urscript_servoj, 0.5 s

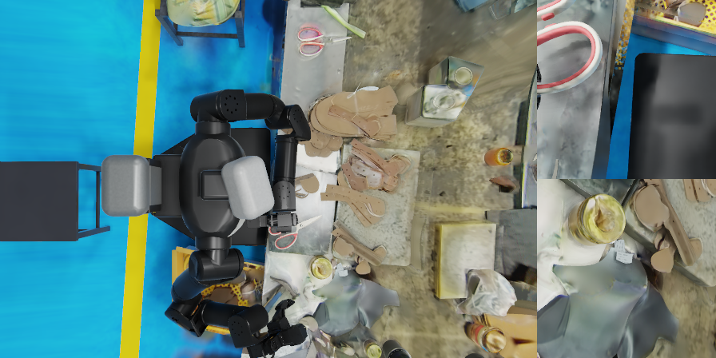R joints 27 -25 -46 -147 32 71 96, 270 -450 255, 53 19 -83, 38 -92 3, 92. L joints -47 9 -90 -104 -48 7 -91, 214 -133 80, 0 -6 -100, -3 100 -6, 8. Camera 158 -13 2000, 0 2 -100, 100 -1 0
servoj([0.4797, -0.4440, -0.8072, -2.5604, 0.5539, 1.2345, 1.6782]) # right
rq_move(0) # right
servoj([-0.8255, 0.1485, -1.5745, -1.8191, -0.8456, 0.1263, -1.5868]) # left
rq_move(232) # left

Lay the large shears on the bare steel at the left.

servoj([-0.9912, 0.4749, -1.5299, -2.0087, -0.6000, -0.1332, -1.5789]) # left
rq_move(255) # left
